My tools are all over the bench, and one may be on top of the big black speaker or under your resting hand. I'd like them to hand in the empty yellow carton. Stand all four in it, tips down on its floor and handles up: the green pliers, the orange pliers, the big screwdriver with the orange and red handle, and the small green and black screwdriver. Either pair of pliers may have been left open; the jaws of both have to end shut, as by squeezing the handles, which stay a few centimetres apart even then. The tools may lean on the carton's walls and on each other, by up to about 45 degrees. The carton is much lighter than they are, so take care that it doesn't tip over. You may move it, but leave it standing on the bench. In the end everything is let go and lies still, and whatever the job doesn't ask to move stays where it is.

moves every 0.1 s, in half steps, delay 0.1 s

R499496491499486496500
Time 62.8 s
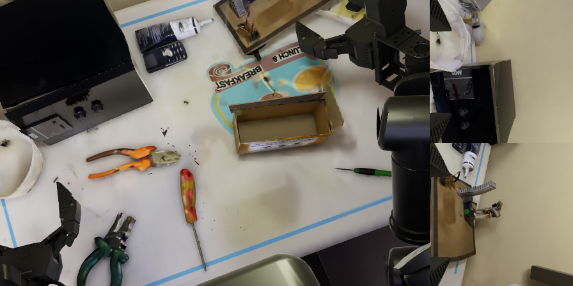C576 R553698364453554570582498557108e590696247 L426706287477526594597500524108e463681143

R498492480497472491500
R503498438494458486464
R498502399491446482464
R503512377492448479460
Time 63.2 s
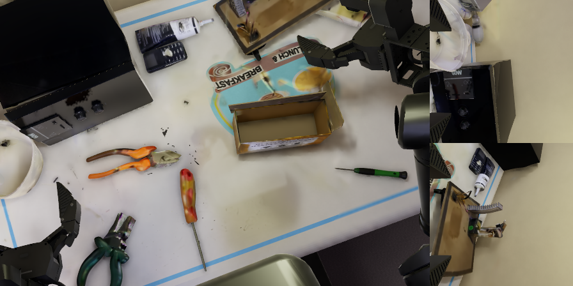C576 R550697355441560554565496576097e602691247 L426706287477526594597500524108e463681143

R505514372492452479460
R501522364490452480460
R502522366490450478471
R498530380489450476483
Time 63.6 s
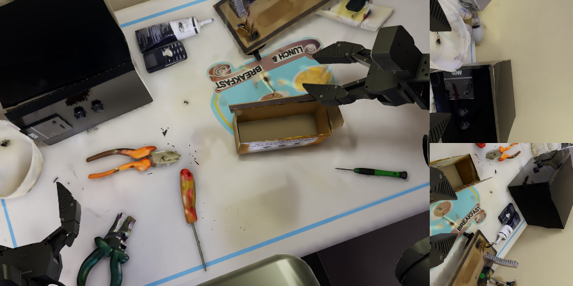C576 R549699328435571526531494595045e619682238 L426706287477526594597500524108e463681143

R495532396491450476494
R491532428491456481500
R489534455493464483500
R488528477495476488500
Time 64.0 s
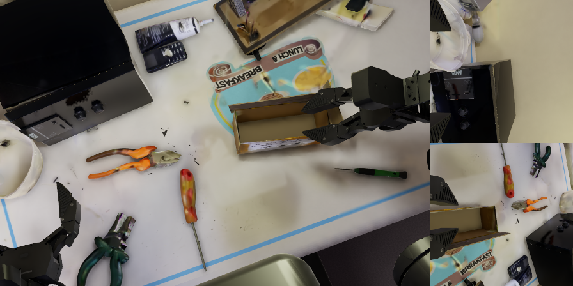C576 R548705309442581501497497600034e628672237 L426706287477526594597500524108e463681143

R491520489496486492500e518476531
R495510496499494497500e511484518
hold
hold
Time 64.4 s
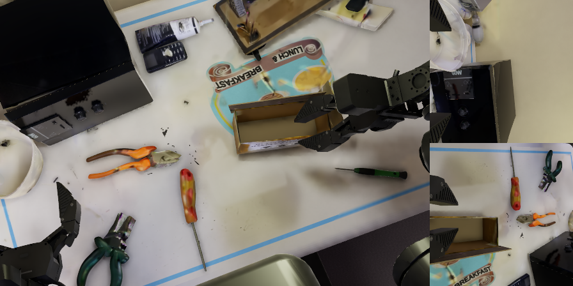C576 R546709307446584494488499599034e631668242 L426706287477526594597500524108e463681143

hold
hold
R489520501
R477538499498502499500
R471546497
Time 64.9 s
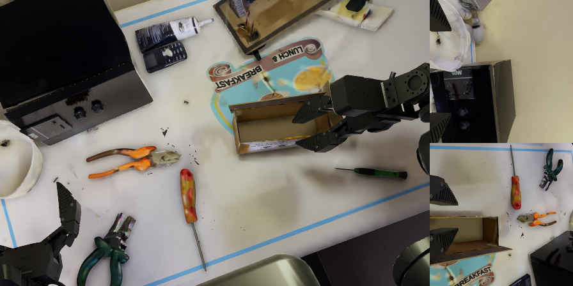C576 R545711307446584494489499599034e631668242 L426706287477526594597500524108e463681143

R470546497498500499495
R473544498500500500491
R475538499500500500492
R480530498500500500490
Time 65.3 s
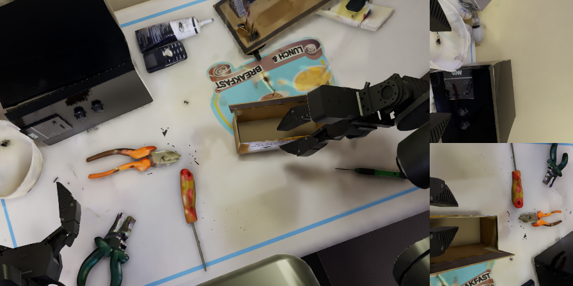C576 R539721307446584494489500599029e630670244 L426706287477526594597500524108e463681143

R484522499500500500493
R492510500500500500475
R497502501500500500478
R499500502500500500487
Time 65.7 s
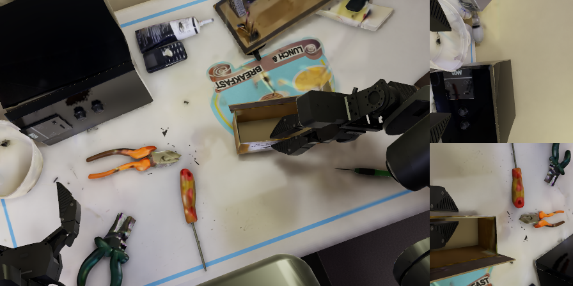C576 R537724307446584494489500599009e628671245 L426706287477526594597500524108e463681143

hold
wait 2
R501496498
R501490498
R500482500
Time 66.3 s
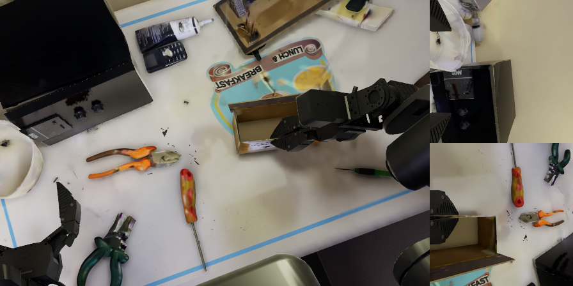C576 R537724307446584494489500599004e628672246 L426706287477526594597500524108e463681143

R497476501
R497482503
R497490503
R499494502
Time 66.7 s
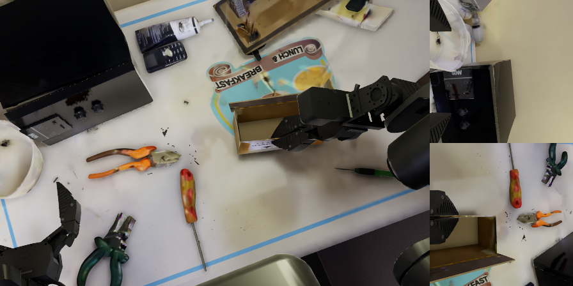C576 R537722306446584493490501599004e628671246 L426706287477526594597500524108e463681143

R499494502
R499496502
R497496501
R498496499
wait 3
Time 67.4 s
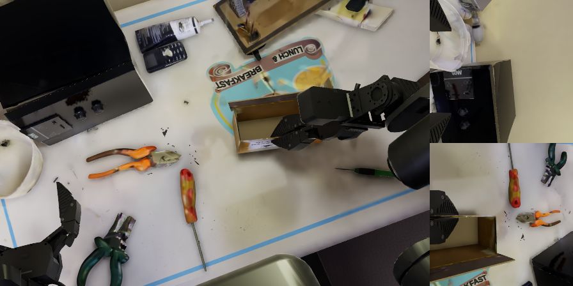C576 R537721307446584494489500599004e628672247 L426706287477526594597500524108e463681143

hold
R482498509500504500497
R467494517500508500497
R435490532502512501497
R413490542502516501497
R400492544504516501497
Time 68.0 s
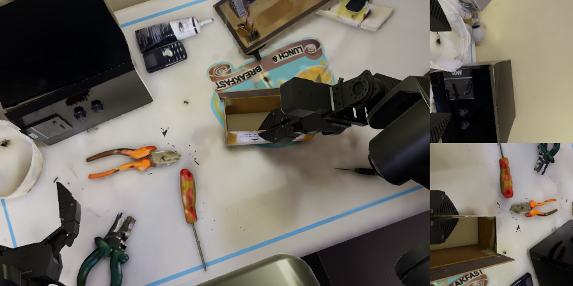C576 R528721311446584498498502600004e622675255 L426706287477526594597500524108e463681143

R399498548504516501497
R415504538501514503497
R432508531501512503497
R456512520500508500497
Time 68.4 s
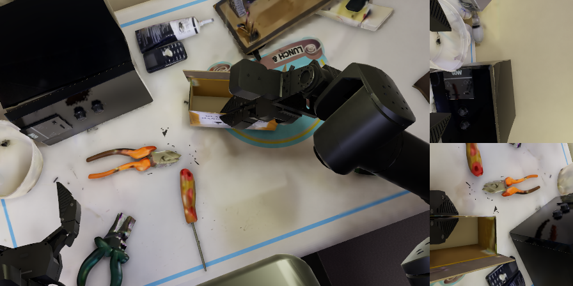C576 R511722319446584505510501600004e607682268 L426706287477526594597500524108e463681143

R471512512
R487510508
R496508505
R499504504502502501521
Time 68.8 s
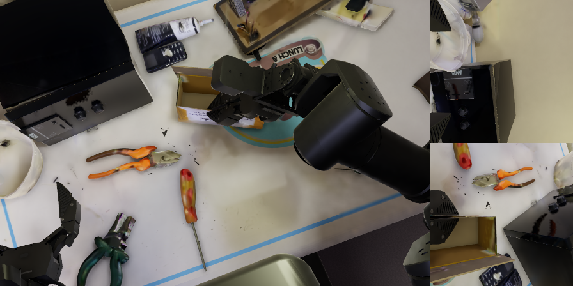C576 R506724321446584506512501599004e602684270 L426706287477526594597500524108e463681143

R499504502502502501521
R500502500500500500517
R500500500500500500507
hold
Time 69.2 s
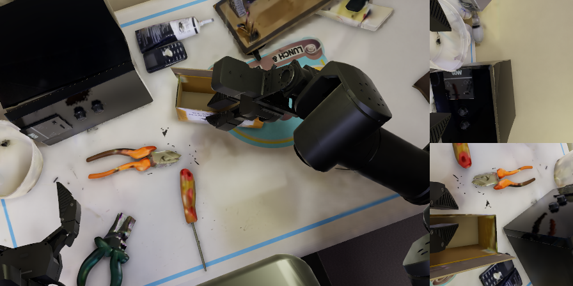C576 R506724321446584506512500599022e602685270 L426706287477526594597500524108e463681143

hold
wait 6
R505486497
R510470495
R517440486503488511500 Le459490489
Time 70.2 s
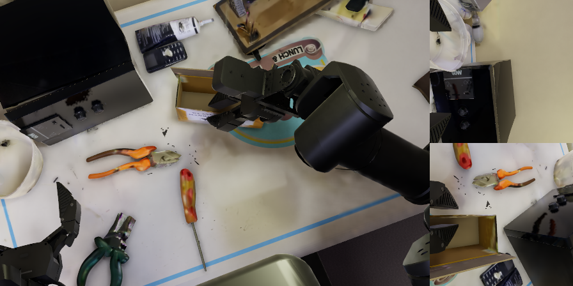C576 R507723321446584506513501599023e603684269 L426706287477526594597500524108e462681143

R524420478506480521500 Le447486488
R546422462505480523500 L504504499
R556428442504478522500
R579454437502482515500 L508506488489510503500
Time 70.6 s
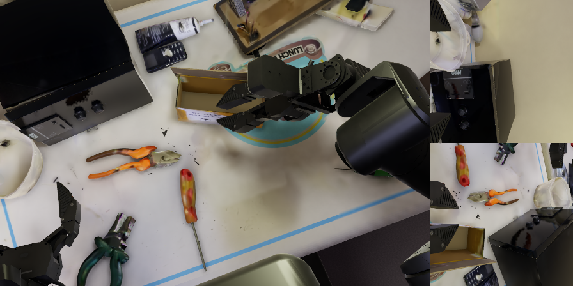C576 R512706314434575500498498600023e613681260 L426706287477526594597500523108e457679141

R596474436501488509500 L516512476479518508500e427458473
R613500441499496502506 L538518441474526511500e434424450
R626516447497502495506 L562532410470532507500
R631532455497506491508 L571542394469530505500
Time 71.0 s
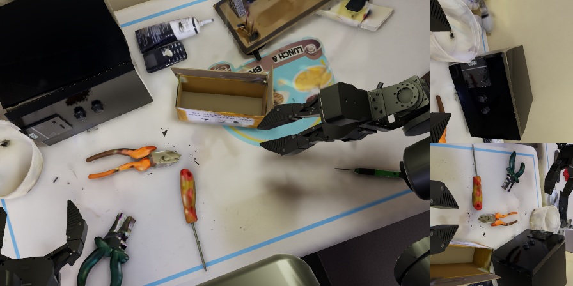C576 R532701302430571496489496599026e623677236 L432710278490540591599507508108e449670135

R630538461497506489505 L572542393472528504500
R632548466496510486507 L571542401471528497495
R630552472497512484505 L567540408470528495495
R631554476495514482506e515438433 L548532433472524495500
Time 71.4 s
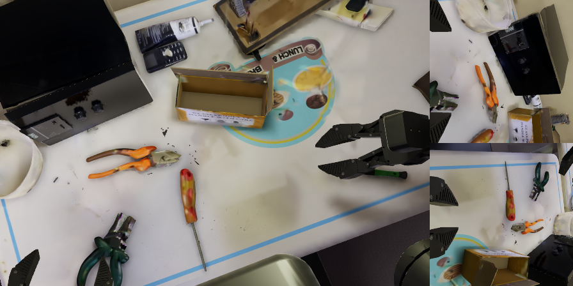C576 R557708295435576498493496600033e625669212 L446720256508559581599507485106e446650125

R630554480494514479500e520434450 L533528456474522496500
R623552482495514477500 L518516483486516498500
R612550491496516478500 L509510497492510498500
R589540499496514480500 L506504502496506499500
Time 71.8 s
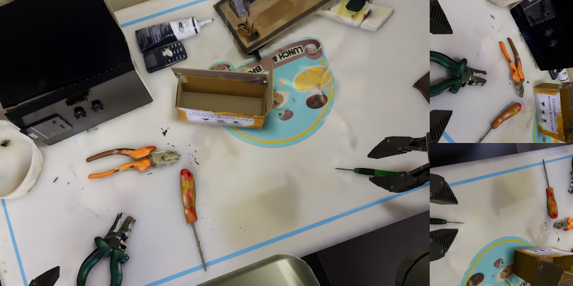C576 R582719292447585502503499600038e627659202 L452725247520570568596500472103e440644125

R570530503498514480500e515472498 L502498507e472494508
R546518506498508487500e514476502 L505496506e475492507
R532514499496502492500 L505498504
R515506500 L505498504
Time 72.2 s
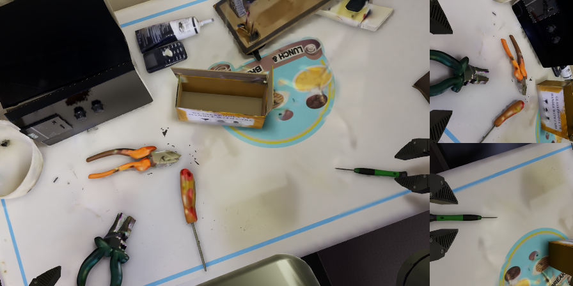C576 R595725293457590505511500599038e629656201 L452726247521571567595500470103e437644126

R504502499 L505498506
L503498503
hold
hold
